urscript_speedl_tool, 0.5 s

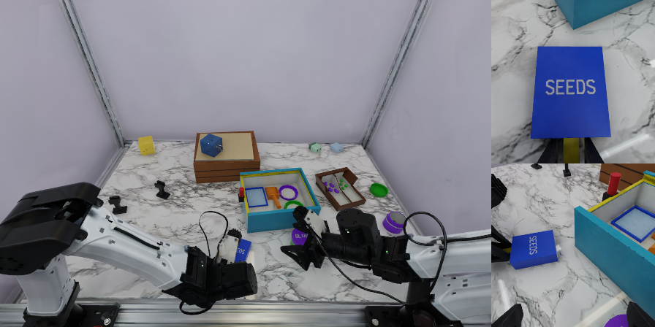R 133 562 356, -76 45 46, 53 3 85, 81. L -30 634 310, 24 74 63, 94 -2 -33, 23. Camera 658, 1 64 76, 100 -1 0

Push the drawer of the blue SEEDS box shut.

speedl(in_tool([-0.019, 0.006, -0.001, -0.05, -0.10, 0.05]), a=5) # right
rq_move(36) # right
speedl(in_tool([0.000, -0.001, -0.007, -0.01, 0.00, 0.00]), a=5) # left
rq_move(191) # left
